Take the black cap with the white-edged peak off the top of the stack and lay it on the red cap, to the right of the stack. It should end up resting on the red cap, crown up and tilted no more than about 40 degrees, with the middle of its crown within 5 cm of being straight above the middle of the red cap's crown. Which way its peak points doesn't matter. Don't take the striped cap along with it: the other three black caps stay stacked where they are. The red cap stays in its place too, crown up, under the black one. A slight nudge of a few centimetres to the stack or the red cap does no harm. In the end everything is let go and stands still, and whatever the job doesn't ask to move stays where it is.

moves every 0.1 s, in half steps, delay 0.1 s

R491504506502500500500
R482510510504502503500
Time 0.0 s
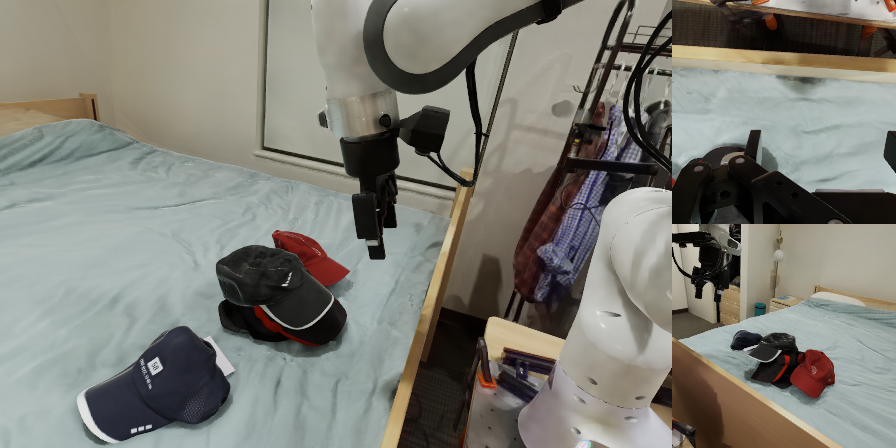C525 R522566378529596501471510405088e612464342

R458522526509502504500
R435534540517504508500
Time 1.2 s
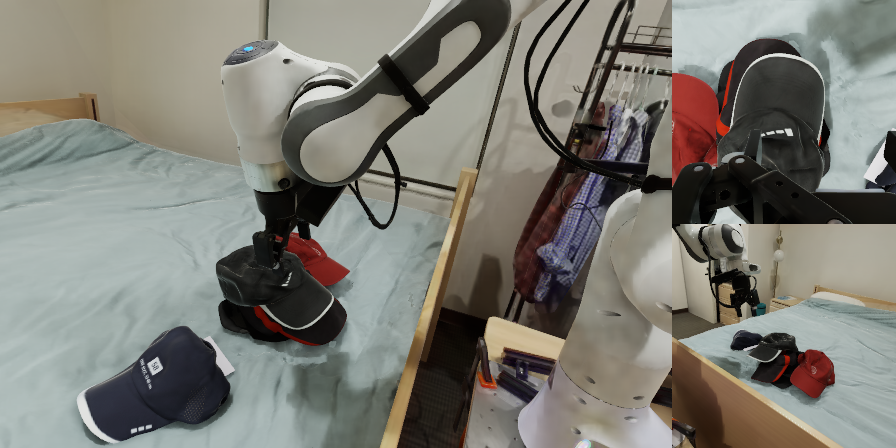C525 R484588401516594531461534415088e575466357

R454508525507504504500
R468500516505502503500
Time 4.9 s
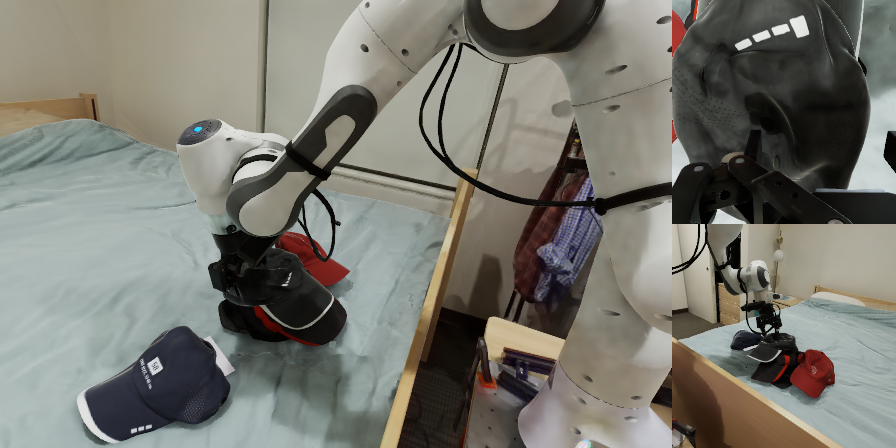C525 R463615423514594532457535417088e547485375

hold
R501500496
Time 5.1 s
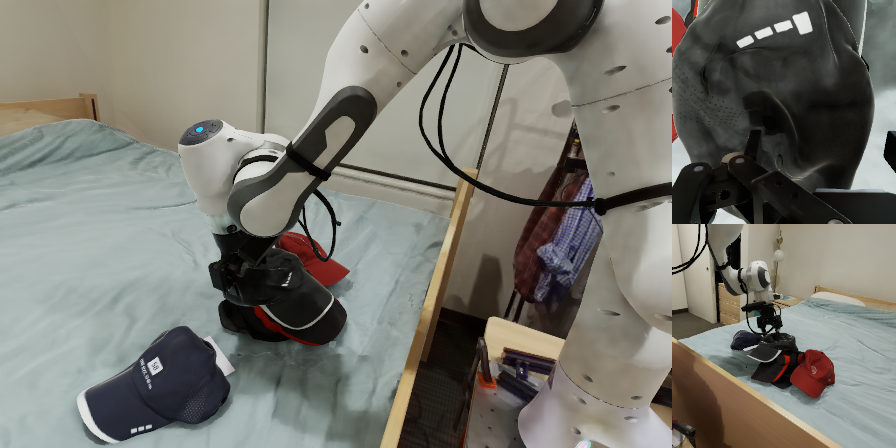C525 R463616423514593533457535417088e547485375

R501500494
R501500496
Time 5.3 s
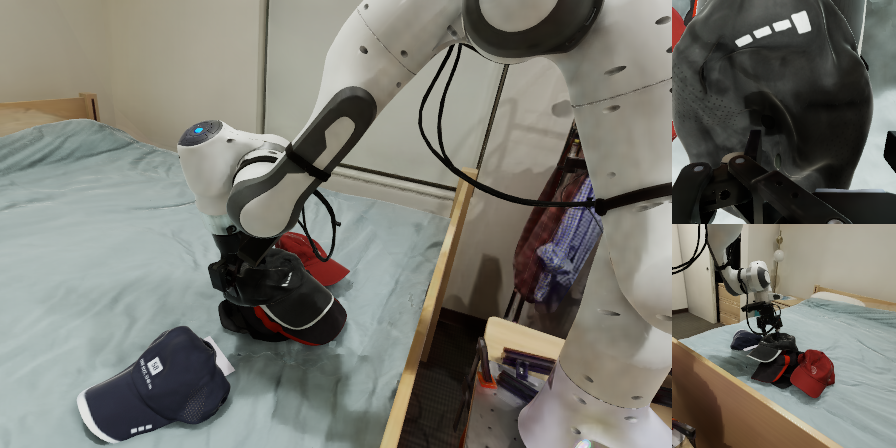C525 R462616423514593533457536417088e547485374

hold
hold
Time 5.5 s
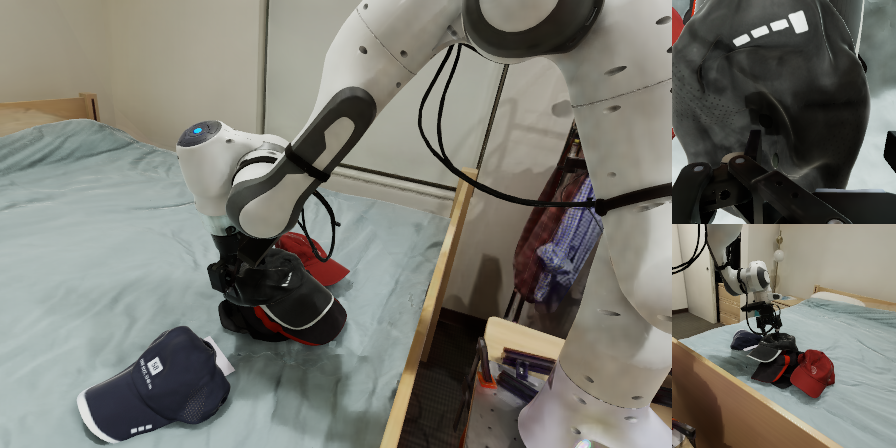C525 R462616423514593533457536417088e547485374

hold
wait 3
R502500498500500500460
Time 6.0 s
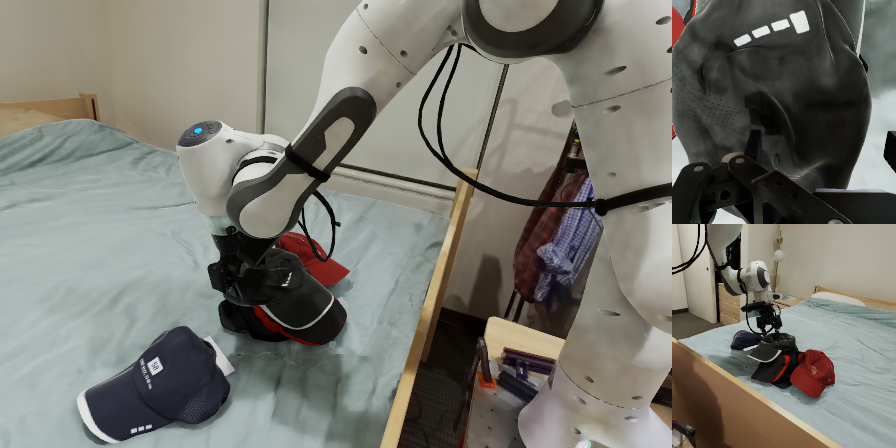C525 R462616423514593533457536417088e547485374

R502500498500500500460
R502500498500500500460
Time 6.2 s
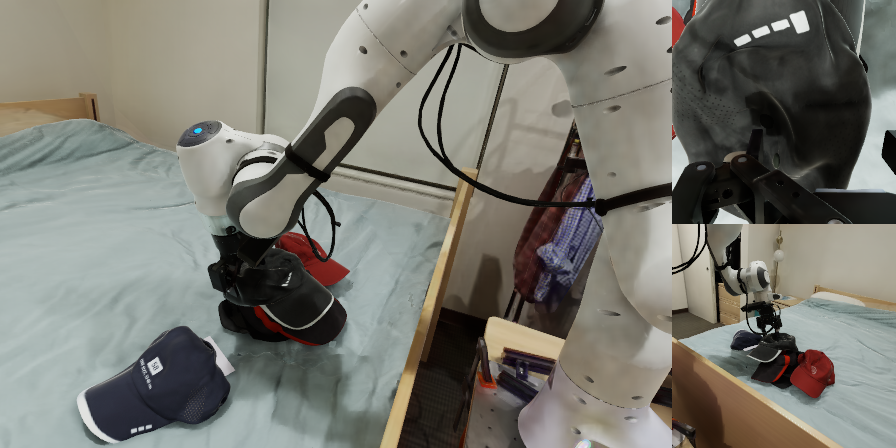C525 R462616423514593533457536417075e547485374

R502500498500500500460
R502498498500500500460
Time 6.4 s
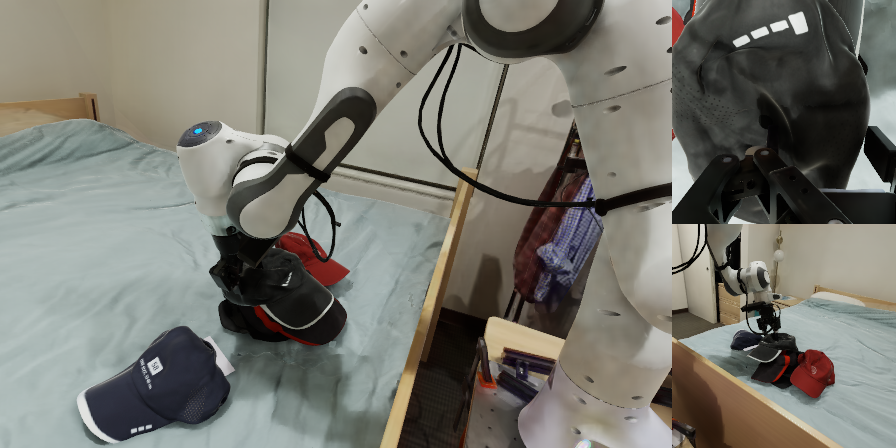C525 R463616423514593533457536417064e547485374

R502498498500500500460
R502498498500500500460
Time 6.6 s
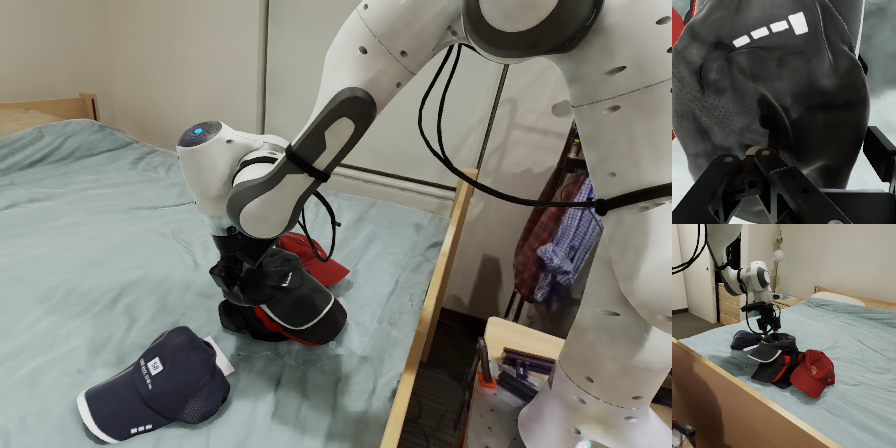C525 R463616423514593533457536417064e547485374

R502498498500500500460
R502494498
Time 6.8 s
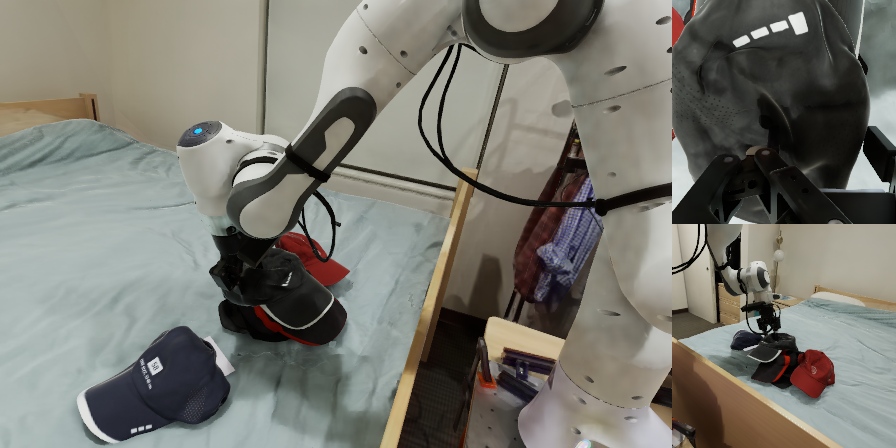C525 R463616423514593533457536417064e547485374

R502490498
R501478496
R501466496
R501448494
